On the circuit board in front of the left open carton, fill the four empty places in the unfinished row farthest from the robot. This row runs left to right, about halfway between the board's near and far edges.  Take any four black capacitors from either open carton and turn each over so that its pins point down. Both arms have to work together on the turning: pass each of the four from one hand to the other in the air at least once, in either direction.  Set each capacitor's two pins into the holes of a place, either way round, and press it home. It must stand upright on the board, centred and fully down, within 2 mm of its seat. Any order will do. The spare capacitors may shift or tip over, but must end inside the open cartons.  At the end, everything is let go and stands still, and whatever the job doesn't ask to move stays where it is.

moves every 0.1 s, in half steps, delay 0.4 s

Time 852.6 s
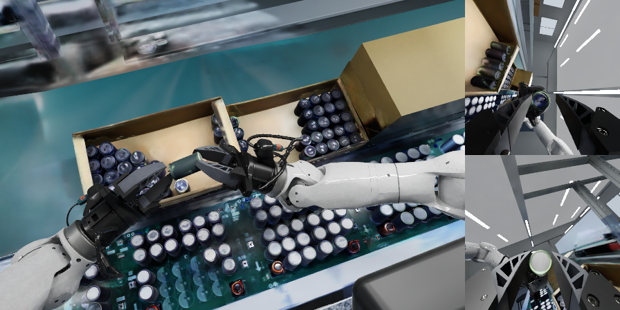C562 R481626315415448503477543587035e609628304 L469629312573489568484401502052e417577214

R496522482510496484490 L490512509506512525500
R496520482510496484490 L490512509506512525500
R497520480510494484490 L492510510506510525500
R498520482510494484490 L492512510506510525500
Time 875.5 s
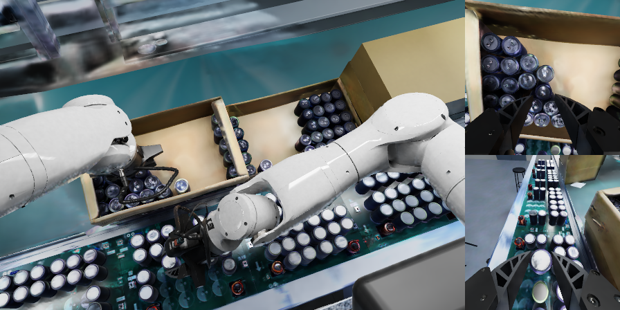C562 R463677275431569478470500595035e576610320 L444661325493597522592498539048e434544253

R500520500499498502490 L499506502500494500493
R502528501 L501508503499494497500
R504528501 L499506502501494498500
R503526499 L499506502500494500500e487520495
R501526498 L500508500e483524494
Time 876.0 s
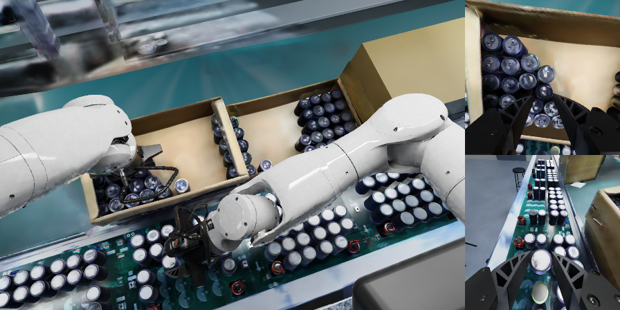C562 R462678275431569478469500595035e576610320 L444662326492597522591498541043e433545253

R500526500 L502510501501496498500
R500526500 L500508500
R501516498 L500504500500496500500
R503516499 L500504500
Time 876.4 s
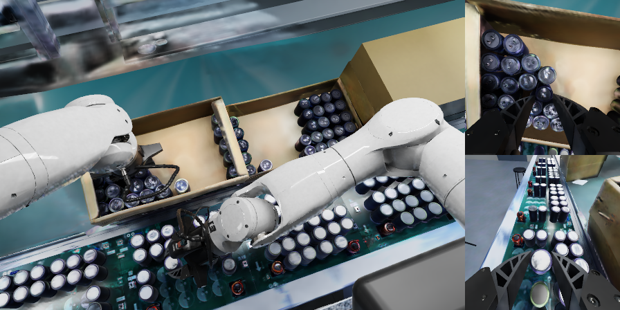C562 R463683275430568477469500595035e576612319 L444663326492597522590498544041e432547254

R500516500 L499504502e487520493
R502518501 L499504502e484524492
R501516498 L500506500501496498500
R501516498 L498506499
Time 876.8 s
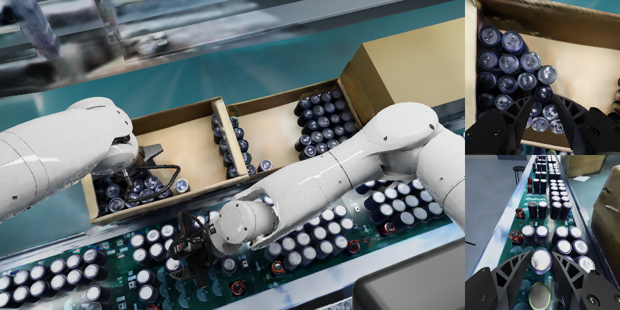C562 R463687275431568477469500595035e575614318 L444664326492597522589497546041e431549253

R501514498 L498504499
R500512500 L500504500
R500510500 L499506502e491518497
R502510501 L499508502e491522497
